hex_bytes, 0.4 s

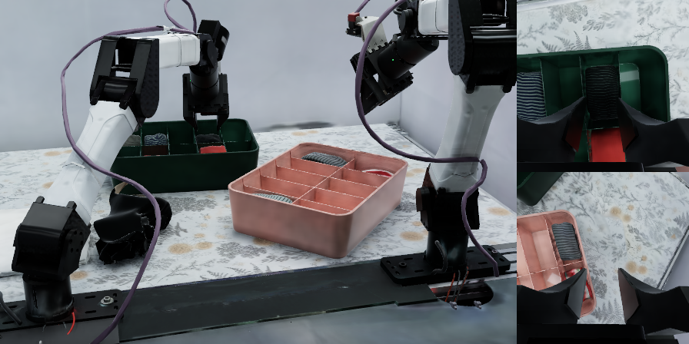R 225 352 1288, -46 62 64, 71 -18 68, 44. L -113 440 1427, -4 69 72, 100 -1 7, 44. Camera 539, 0 36 93, 100 0 0

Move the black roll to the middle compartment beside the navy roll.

8008008008008008007F777681686581679F835807
